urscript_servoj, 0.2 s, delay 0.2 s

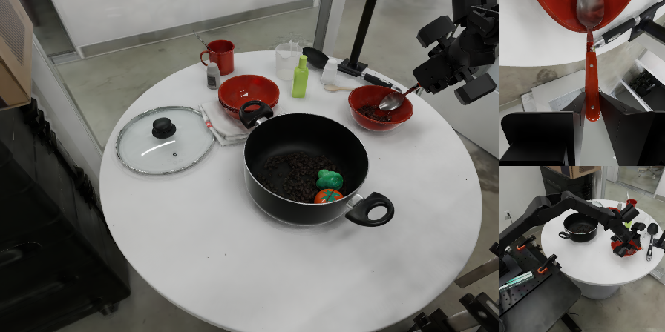R joints -29 152 116 -13 23 -115, 522 -370 157, 33 -64 -69, 88 -4 47, 13. Camera 289 348 519, 53 -37 -76, -57 -82 0
servoj([-0.5082, 2.6515, 2.0299, -0.2308, 0.4097, -2.0139])
rq_move(216)

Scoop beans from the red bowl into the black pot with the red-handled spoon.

servoj([-0.5009, 2.6797, 2.0387, -0.2559, 0.4176, -1.9310])
rq_move(255)
